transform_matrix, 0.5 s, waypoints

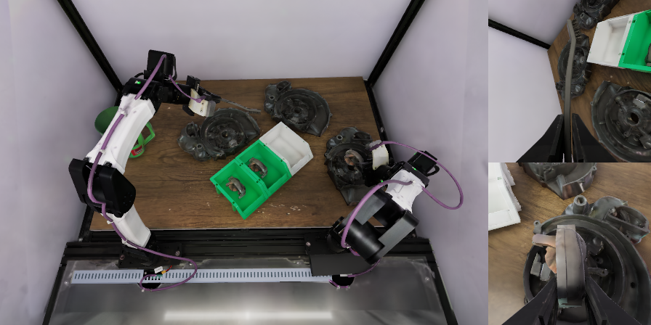R 235 -422 118, 70 20 -69, 31 -95 4, 22. L 398 51 305, 24 -82 -52, -59 30 -75, 6. Camera -141 -13 916, 46 -1 -89, -6 -100 -2
right matrix: 0.643 0.310 0.701 0.235 0.242 -0.950 0.199 -0.422 0.727 0.042 -0.685 0.118; gripper: 0.022
left matrix: -0.768 -0.593 0.240 0.398 -0.488 0.299 -0.820 0.051 0.415 -0.747 -0.519 0.305; gripper: 0.006

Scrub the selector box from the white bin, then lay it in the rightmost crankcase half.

right matrix: 0.639 0.316 0.701 0.238 0.258 -0.947 0.191 -0.427 0.725 0.059 -0.687 0.089; gripper: 0.000
left gripper: 0.000
